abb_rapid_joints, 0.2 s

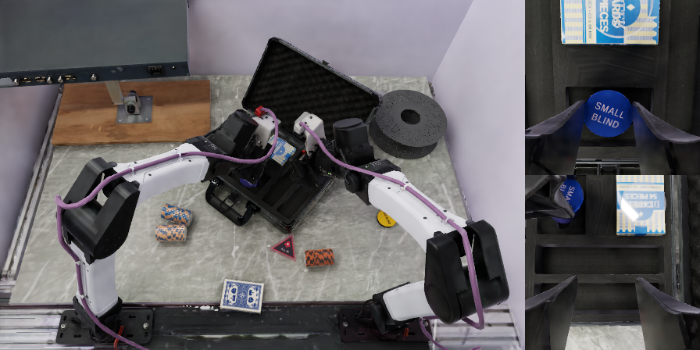R joints 19 80 49 -10 -23 -21, 333 -128 130, 53 61 -59, 77 -64 3, 56. L joints -41 110 77 -15 -1 -2, 367 -13 81, 52 -44 -74, -63 -77 1, 47. Camera -180 -10 958, 51 -3 -86, -1 -100 2
T_ROB_R: MoveAbsJ [19.4,79.7,49.4,-9.7,-23.5,-20.9], vmax, fine, tool0;
T_ROB_R: g_MoveTo 56.3;
T_ROB_L: MoveAbsJ [-41.1,109.6,76.9,-14.9,-0.9,-1.6], vmax, fine, tool0;
T_ROB_L: g_MoveTo 47.3;

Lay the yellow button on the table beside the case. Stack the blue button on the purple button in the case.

T_ROB_R: g_MoveTo 56.0;
T_ROB_L: MoveAbsJ [-41.3,110.8,74.7,-12.6,-0.8,-1.3], vmax, fine, tool0;
T_ROB_L: g_MoveTo 34.6;
